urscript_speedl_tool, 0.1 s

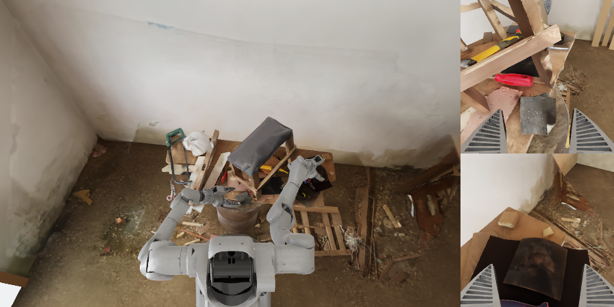R 509 1439 816, 54 78 33, 46 6 -89, 119. L 12 1465 660, 78 58 24, 28 3 -96, 97. Camera 1531, -1 83 55, 100 1 0

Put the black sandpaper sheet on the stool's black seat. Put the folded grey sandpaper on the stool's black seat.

speedl(in_tool([0.004, 0.001, 0.012, 0.00, 0.00, 0.00]), a=5) # right
rq_move(3) # right
speedl(in_tool([0.000, 0.004, 0.000, 0.00, 0.00, 0.00]), a=5) # left
rq_move(46) # left
